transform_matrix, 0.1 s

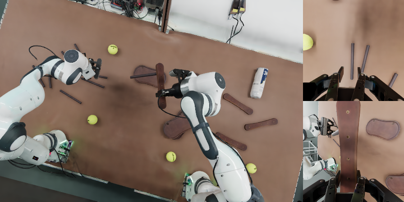R 469 -92 405, -27 58 -77, 28 -72 -64, 40. L 516 381 142, -1 0 -100, -100 -9 1, 36. Camera 367 -64 1436, 6 1 -100, 28 -96 1
right matrix: 0.921 0.281 -0.269 0.469 0.388 -0.719 0.577 -0.092 -0.031 -0.635 -0.772 0.405; gripper: 0.040
left matrix: 0.087 -0.996 -0.013 0.516 -0.996 -0.087 -0.002 0.381 0.001 0.013 -1.000 0.142; gripper: 0.036

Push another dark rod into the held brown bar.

right matrix: 0.921 0.283 -0.268 0.467 0.389 -0.718 0.577 -0.091 -0.029 -0.635 -0.772 0.405; gripper: 0.000
left matrix: 0.074 -0.997 -0.007 0.511 -0.997 -0.074 -0.001 0.398 0.001 0.007 -1.000 0.092
